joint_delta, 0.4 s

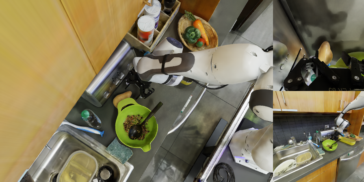R joints -19 21 19 -128 59 147 -134, 568 83 60, 21 57 -80, -97 21 -10, 65. Camera 407 307 1194, 13 -21 -97, -85 -53 0

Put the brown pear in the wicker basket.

R508555520527545551461499
